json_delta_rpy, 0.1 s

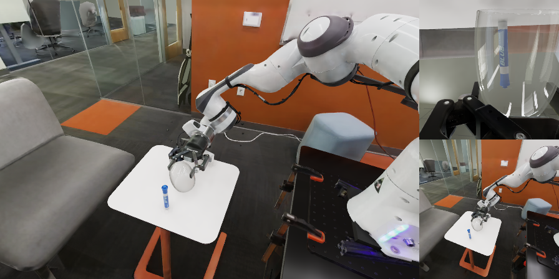R 563 46 95, -2 99 -15, -100 -2 4, 82. Camera 309 429 593, 29 -74 -61, -91 -41 6

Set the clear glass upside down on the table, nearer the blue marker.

{"arm": {"position": {"x": 0.2, "y": -0.6, "z": -0.4}, "grip": 0.47}}
